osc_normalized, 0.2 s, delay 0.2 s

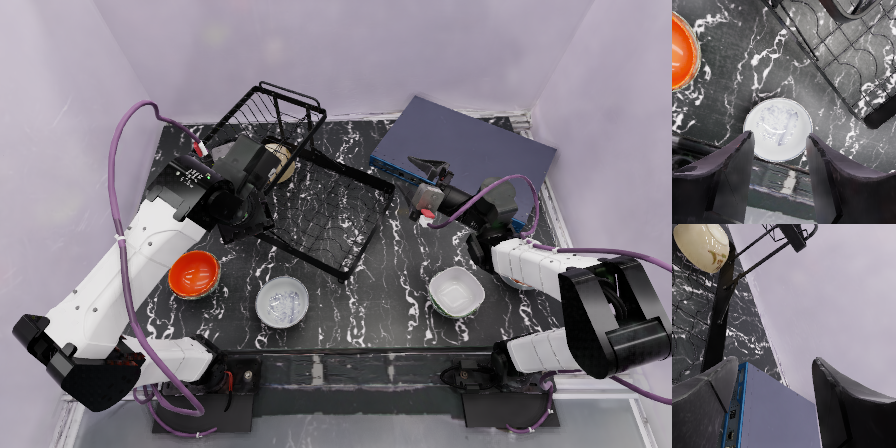R 366 -109 228, 54 84 4, 47 -35 81, 56. L 222 195 255, 50 13 -86, 35 -93 6, 40. Camera -126 25 850, 51 2 -86, 0 -100 -2

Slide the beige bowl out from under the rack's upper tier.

[0.000, 0.000, 0.000, 0.000, 0.000, 0.000, -0.22, 0.112, 0.095, 0.083, -0.098, -0.097, 0.189, 0.13]
